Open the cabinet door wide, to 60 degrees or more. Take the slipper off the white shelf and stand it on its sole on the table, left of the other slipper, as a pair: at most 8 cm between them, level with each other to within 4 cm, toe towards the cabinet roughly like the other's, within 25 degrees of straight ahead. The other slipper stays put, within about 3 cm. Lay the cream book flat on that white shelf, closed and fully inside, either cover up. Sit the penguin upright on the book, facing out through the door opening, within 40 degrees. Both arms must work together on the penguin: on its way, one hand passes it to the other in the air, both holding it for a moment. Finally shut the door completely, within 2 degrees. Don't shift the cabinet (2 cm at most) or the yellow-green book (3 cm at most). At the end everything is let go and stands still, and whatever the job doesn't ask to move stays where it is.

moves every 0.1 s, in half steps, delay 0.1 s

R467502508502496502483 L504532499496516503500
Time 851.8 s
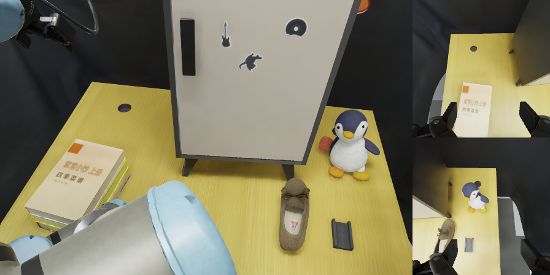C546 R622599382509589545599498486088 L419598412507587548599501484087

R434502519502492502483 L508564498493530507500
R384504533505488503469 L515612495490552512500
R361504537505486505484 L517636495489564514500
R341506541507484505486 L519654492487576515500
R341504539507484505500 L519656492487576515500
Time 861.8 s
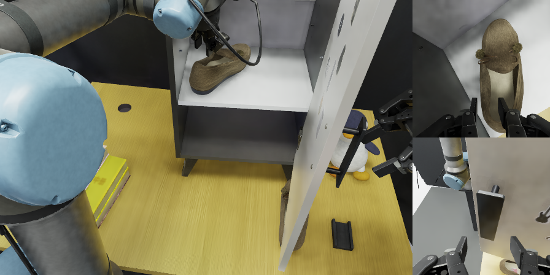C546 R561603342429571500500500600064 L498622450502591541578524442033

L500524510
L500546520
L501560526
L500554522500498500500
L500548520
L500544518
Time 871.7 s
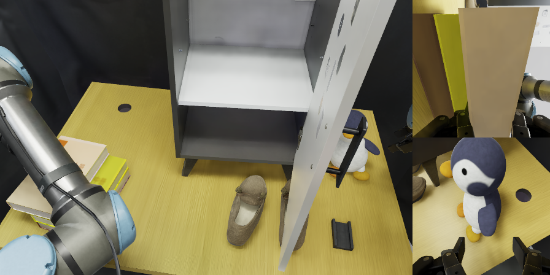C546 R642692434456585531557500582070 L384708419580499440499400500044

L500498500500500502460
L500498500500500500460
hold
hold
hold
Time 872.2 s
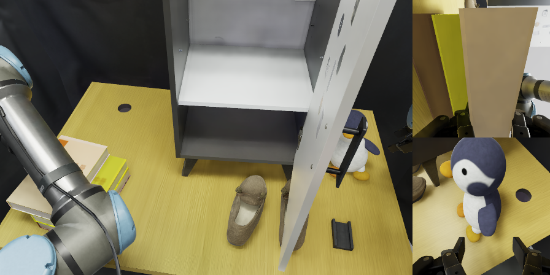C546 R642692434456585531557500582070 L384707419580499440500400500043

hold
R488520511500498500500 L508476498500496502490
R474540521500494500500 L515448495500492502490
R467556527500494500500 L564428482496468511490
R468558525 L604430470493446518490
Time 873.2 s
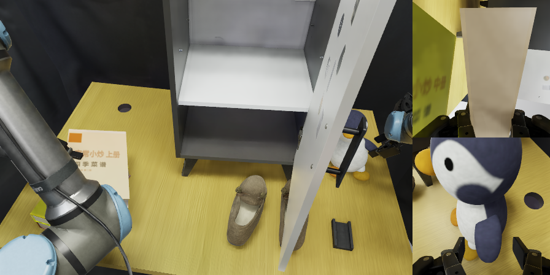C546 R633706441455585529554500584070 L418686410597525495525404512042

R494514501500500500460 L637432473484446546490
R500504498498500500460 L633438474482452544490
R500504498498500500460 L629446473481458540490
R500504498498500500461 L619454473484464534490
R500504498500500500463 L612456470485466529490
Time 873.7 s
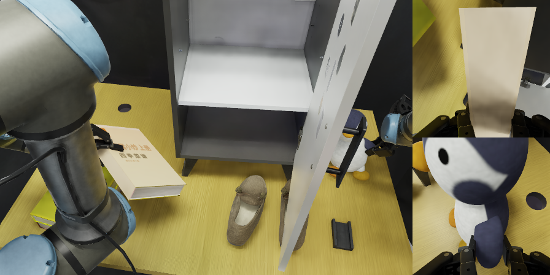C546 R632708442455585529554500584036 L448672404579556523546420538042

R500504498500500500464 L604458468488468525490
R500502498500500500464 L599458466490470520490
L595456463495472515490
L590452462498474513490
L586448461502476508490
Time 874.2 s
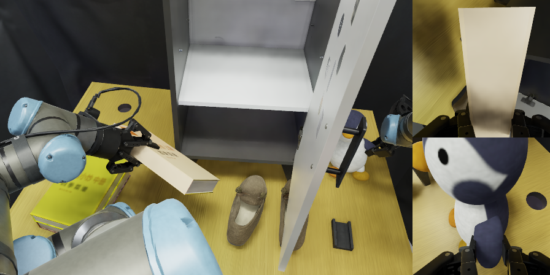C546 R632708441455585529554500584035 L470663396562570536547430554042

L584444461505478505490
L583438464510480498490
L581434466513480495490
L578432473517482491490
L575432477518482488490
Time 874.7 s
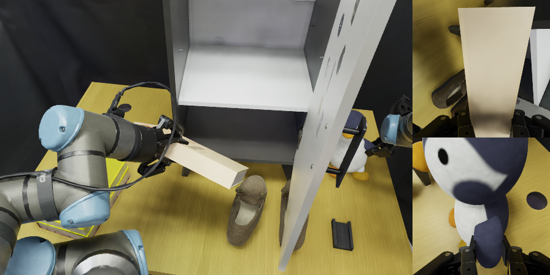C546 R632708441455585529554500584035 L489649388555566551538426556042

L568442491522486486490
L563450498524488485490
L554462508526492487490
L551466512526492487490
L545476520526492487490
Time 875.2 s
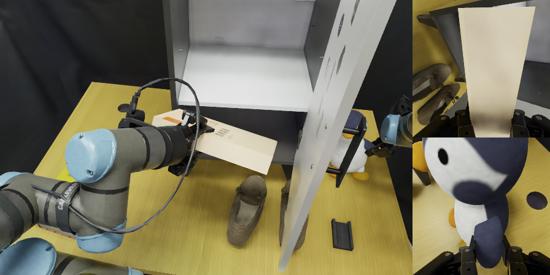C546 R632708441455585529554500584035 L502637388556549567524413543042

L541480523526490487490
L536488528528490488490
L534492530529488490490
L532498537530486488490
L530500539532484488490
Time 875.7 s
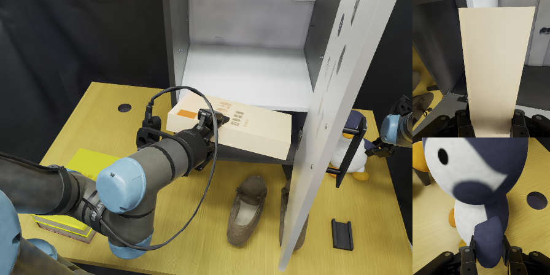C546 R632708441455585529554500584035 L511635394553528580513404525042

L527510554536480485490
L526512562538478485490
L522516579530482486490
L519514586520488490490
L515512599509496496490
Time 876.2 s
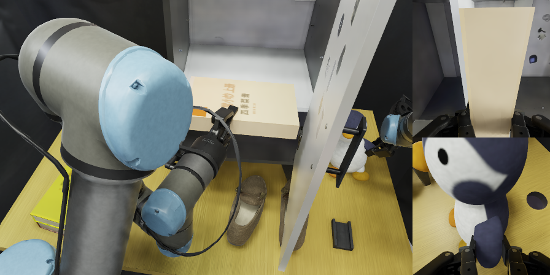C546 R632708441455585529554500584035 L516638410542502591501400502042

L514510601
L508512584
L506518562
L504524532
L501524516
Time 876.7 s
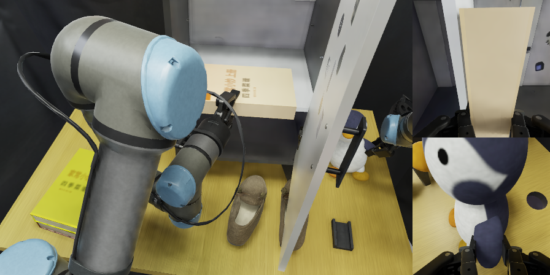C546 R632708441455585529554500584035 L518642427542500591500400500042

L500516502
L500508502
hold
hold
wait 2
R499476494 L500502500500500500532
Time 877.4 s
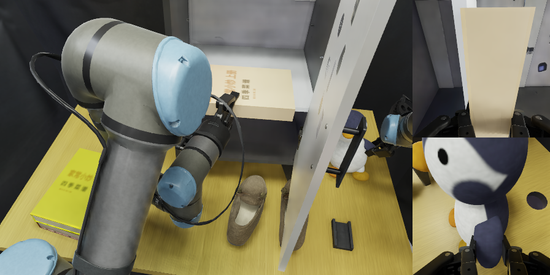C546 R632708441455585529554500584035 L519644427542500591500400500042

R498450488500498500490 L500502500500500500532
R489428455504492499490 L486500468500500500539
R482424430506484499490 L471498436500500500533
R475422401506480497490 L467498417502498520525
R474420397506476497490 L475498423506498540512
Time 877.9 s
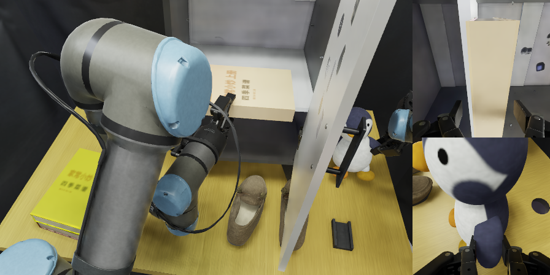C546 R629695430454585527547498588035 L515644418542501591503400500082

R474422389505476495490 L495498452510496573506
R475422391505474495490 L510498476512496591500
R474422389504472491490 L523496491515496607500
R473422391504470489490 L521496492515496611500
R470424390504470487490 L521496492515496611500
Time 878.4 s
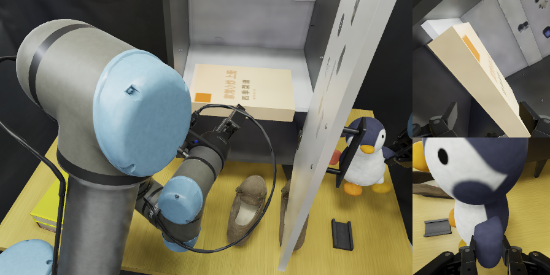C546 R623677404453586519527493596035 L516645412531519593568427493087

R467424392502470487490 L521494492514496611500
R463424391502468489490 L520494496513496599500
R459424392500466490490 L518494500512496591500
R453428393502464489490 L514498522509498559500
R449428396502464489490 L512500540505500536500
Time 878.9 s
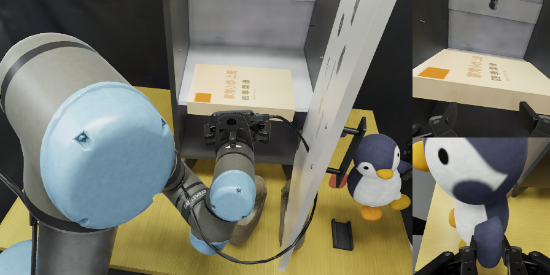C546 R614660379458590508501491600035 L520644412509526596600495492087

R443430397502466491490 L508502564502500512500
R439430398501466494490 L508500574
R432434401501466496490 L508500582
R430434404502466498490 L506500582
R425434409502468500490 L507500576
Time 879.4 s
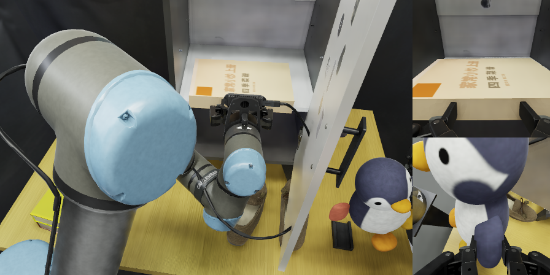C546 R600645356461592498474491596034 L522644429508525596600500492087

R421434409502468502490 L505500568
R416434412501470504490 L501484516
R414434413499472506490 L497470466
R412436413495478507490 L503436461493496503489
R410438414493480507490 L511412494485492507489
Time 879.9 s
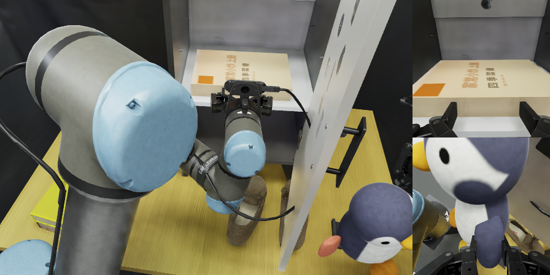C546 R581630336460591489453490588034 L523640431507527596600501492087

R411440418489486506490 L517390533480488510478
R411442420487490505490 L517392544478488510487
R418450426486498501490 L506386531472490512484
R424456433485502499490 L493382507467492510494
R430464446487508494490 L475378464463496511500
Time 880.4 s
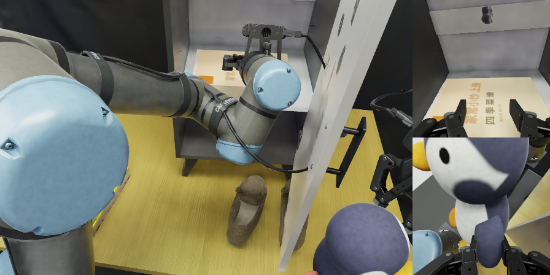C546 R562619318459588477448498586034 L525615438496547588600510499060

R432470454486512492490 L464380440463498509500
R436478464490518492490 L448386398465504507500
R437482471492524491490 L439390377470506504500
R437488480496530489490 L433404354478508500500
R436490486496534489490 L433410346484510499500
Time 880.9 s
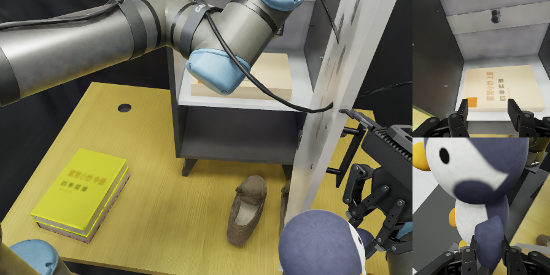C546 R548614310462589476462508592034 L513590416495568573599515494059

R433496499500540490490 L432426338491512496500
R428498508503546493490 L429430334495516495500
R424498519507554497490 L431446332498518492500
R421496525508558500490 L430454330500522492500
R419492534511564504490 L431470326502524489500
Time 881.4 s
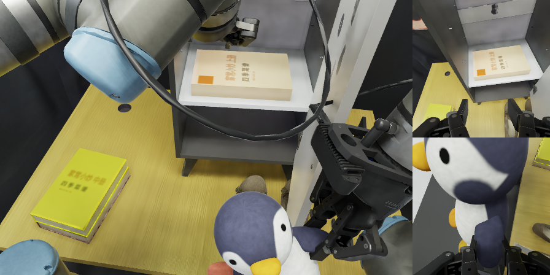C546 R531614312461592494500507600034 L497576378506571570598510481059

R418492540511566506490 L429476324502528489500
R421490546512568510490 L433490324500532490500
R426490549511566512490 L433500324500536490500
R434490549511562512490 L442514328497538493500
R442490546508558511490 L445522333495538495500
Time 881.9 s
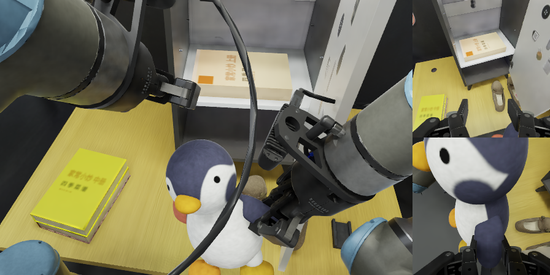C546 R515612323459588523550500587034 L482573338530569566590502457059

R454490537508544509490 L460522367496532499500
R465492529506534509490 L468516396498526498500
R481494516503518506490 L484508448498514498500
R491498506500508502490 L493504477500506498500
hold
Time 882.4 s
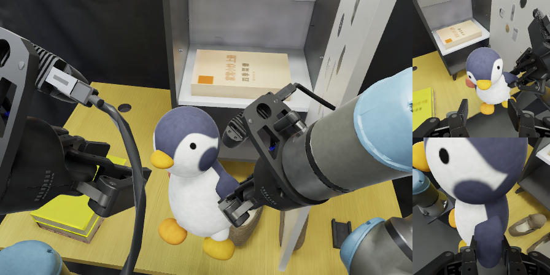C546 R508611329462585537569500572034 L476577318541571557581500442059

hold
hold
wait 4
L510520518500502500500
L517538537500504500500
L522552549500504500495
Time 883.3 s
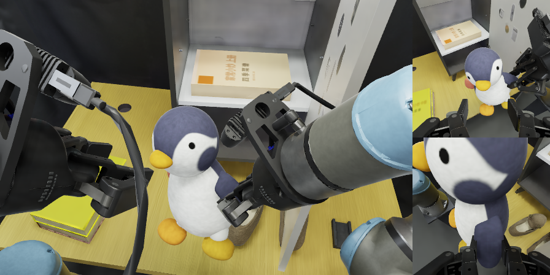C546 R508611328462585536569500573034 L478580321542570557581500441059

L521548545500504500495
L519540537500502500495
L518532529
L514524522
L514524520
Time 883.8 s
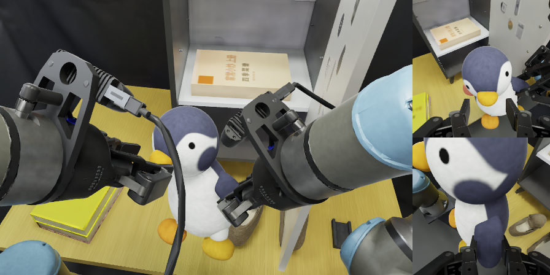C546 R508611328462585536569500573034 L482589329543571557580500440054

L509514513500500500488
L503506506500500500488
L500500500500500500460
L500500500500500500460
L500498500500500500460
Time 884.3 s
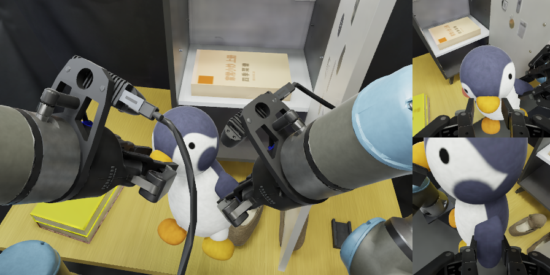C546 R508611328462585536569500573034 L483591330543571557580500440032

L498498500500500500468
L498498500500500500470
L498498500500500500471
L500498500500500500471
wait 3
R500500500500500500530
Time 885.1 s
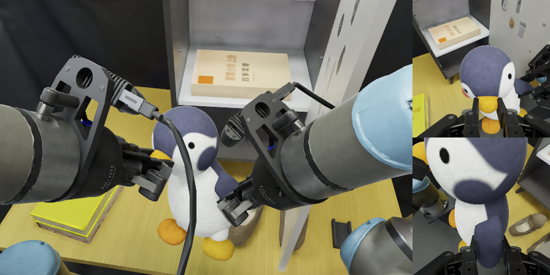C546 R508611328462585536569500573034 L483591330542571557580500440028

R500500500500500500530
R514472487500500500530
R526446477500500500521
R546440452493478497508
R556458440484456491500
